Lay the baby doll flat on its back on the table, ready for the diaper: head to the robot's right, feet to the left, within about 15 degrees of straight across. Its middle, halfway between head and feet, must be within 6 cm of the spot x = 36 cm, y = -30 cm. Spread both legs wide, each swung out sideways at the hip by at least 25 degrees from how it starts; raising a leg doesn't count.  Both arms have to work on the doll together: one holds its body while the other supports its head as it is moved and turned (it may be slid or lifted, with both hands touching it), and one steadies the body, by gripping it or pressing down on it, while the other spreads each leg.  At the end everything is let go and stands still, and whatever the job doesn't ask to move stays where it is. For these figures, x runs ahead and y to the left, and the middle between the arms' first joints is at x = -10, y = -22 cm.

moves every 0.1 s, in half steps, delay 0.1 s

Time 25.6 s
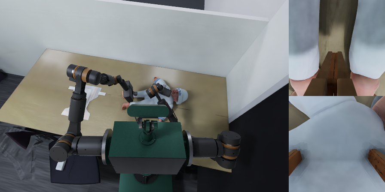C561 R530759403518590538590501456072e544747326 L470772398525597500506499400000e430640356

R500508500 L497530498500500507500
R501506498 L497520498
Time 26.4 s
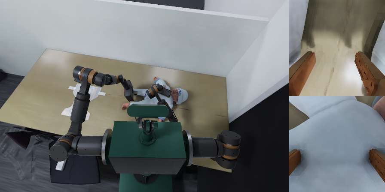C561 R530760403518590539590501456072e544748326 L469778404521598501506499400047e434647358

L498500523500500500519
L497500528500500500508
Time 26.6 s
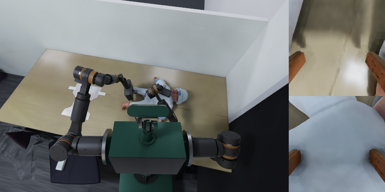C561 R530760403518590539590501456072e544748326 L469778406521598501506499400068e434648359

Re508502506 L499502529
Re508502506 L499502519
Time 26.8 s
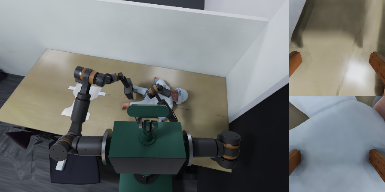C561 R530760403518590539590501456072e545748326 L469778409521598501506499400072e434649360

L499502519
L498500523
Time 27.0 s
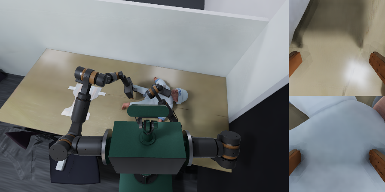C561 R530760403518590539590501456072e545748327 L469778411521598501506499400072e434651360

L497502528
L497502528
